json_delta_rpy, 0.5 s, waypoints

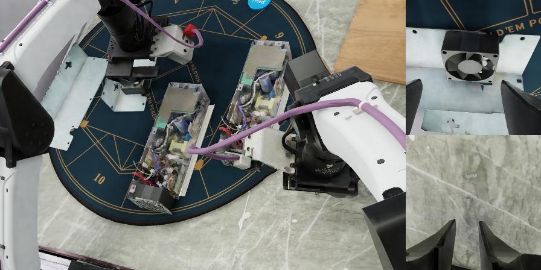R 260 -153 41, -3 26 -97, 100 8 -1, 21. L 481 255 62, 7 11 -99, -100 -4 -8, 78. Camera 5 -206 701, 42 36 -83, 19 -93 -31

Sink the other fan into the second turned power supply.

{"right": {"position": {"x": -0.1, "y": -3.9, "z": -12.3}, "rotation": {"roll": -0.1, "pitch": -0.4, "yaw": 0.4}, "grip": 0.23}, "left": {"position": {"x": -5.7, "y": -2.1, "z": -16.0}, "rotation": {"roll": 1.3, "pitch": 2.5, "yaw": 0.4}, "grip": 0.90}}
